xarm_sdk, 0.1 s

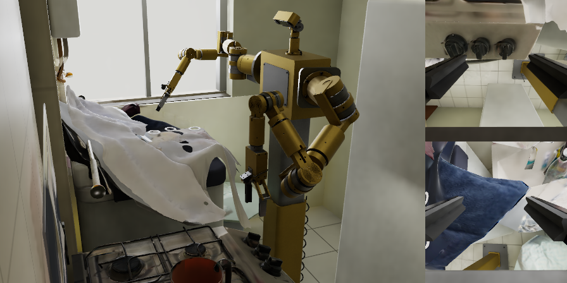R 439 -557 208, 60 32 -74, -5 -90 -43, 91. L 349 489 122, -1 1 -100, 2 -100 -1, 91. Camera 936 1678 854, -32 -88 -34, -94 34 0
right.set_servo_cartesian([439.0, -556.8, 208.4, -149.7, -31.6, -20.1])
right.set_gripper_position(850)
left.set_servo_cartesian([349.1, 488.8, 121.8, -179.4, 0.6, 1.2])
left.set_gripper_position(850)

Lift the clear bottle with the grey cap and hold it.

right.set_servo_cartesian([438.9, -580.0, 210.7, -139.9, -30.6, -34.7])
left.set_servo_cartesian([349.2, 488.8, 121.9, -179.4, 0.7, 1.3])
